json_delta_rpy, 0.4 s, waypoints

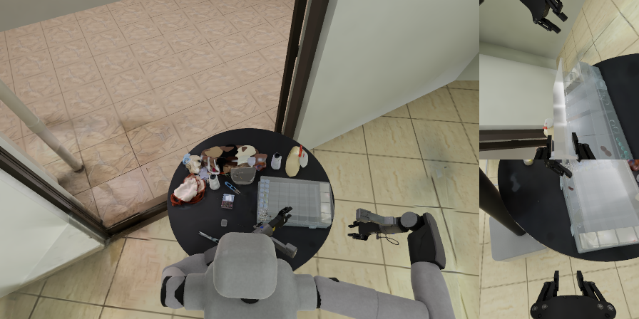R 271 -444 167, 15 54 -83, 97 -26 0, 30. L 355 -186 151, 63 -71 -30, -38 5 -92, 36. Camera -106 22 1327, 53 1 -85, 1 -100 -1

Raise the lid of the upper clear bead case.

{"right": {"position": {"x": -0.1, "y": -0.2, "z": 0.0}, "rotation": {"roll": 0.0, "pitch": 0.0, "yaw": -0.1}, "grip": 0.42}, "left": {"position": {"x": 56.9, "y": -6.5, "z": 92.7}, "rotation": {"roll": -0.2, "pitch": 3.4, "yaw": 0.1}, "grip": 0.49}}
